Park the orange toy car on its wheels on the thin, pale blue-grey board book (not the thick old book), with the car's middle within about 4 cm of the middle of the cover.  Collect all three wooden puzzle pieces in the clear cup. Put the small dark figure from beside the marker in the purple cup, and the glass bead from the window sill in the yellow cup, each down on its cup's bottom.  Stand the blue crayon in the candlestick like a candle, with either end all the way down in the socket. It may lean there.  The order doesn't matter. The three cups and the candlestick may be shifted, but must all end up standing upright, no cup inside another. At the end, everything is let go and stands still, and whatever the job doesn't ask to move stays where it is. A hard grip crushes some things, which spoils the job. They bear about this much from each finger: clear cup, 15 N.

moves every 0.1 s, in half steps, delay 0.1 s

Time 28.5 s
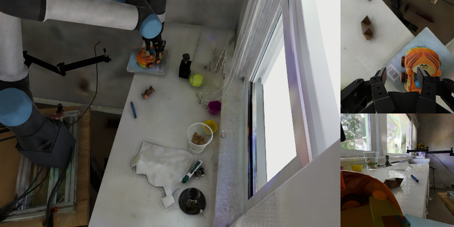C558 R476711449484597482435503576049

R491568318448478562500
R487578344455482556500
R488572387469488540500
R487566419480492526500
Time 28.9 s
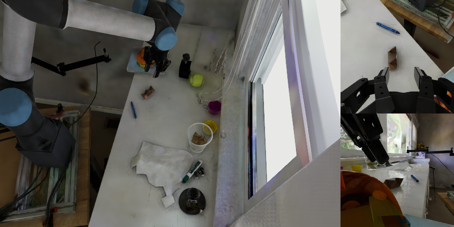C558 R475718426463583459427502569044

R490548451488496516500
R494532470494498509500
R496520483
R498512489
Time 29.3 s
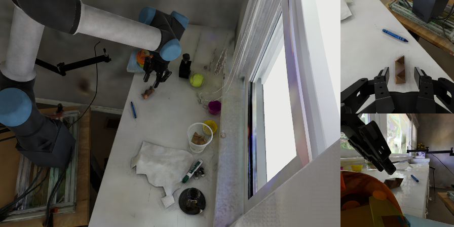C558 R474724419457577452426500567044

R497508493
R497506495
R497504497
R498502498
